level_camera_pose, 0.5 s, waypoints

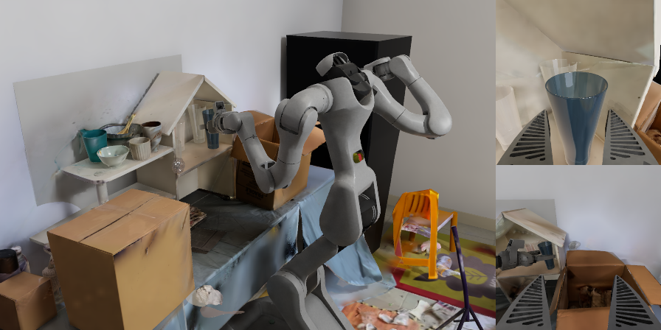R 268 391 2000, -77 37 52, 56 2 83, 118. L -164 561 2057, -29 30 91, 95 -4 32, 105. Camera 956, 0 34 94, 100 0 0
R567598750423537552556502583118 L459640764471530591595496532105

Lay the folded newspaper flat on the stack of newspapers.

L466634742471530591595496531106
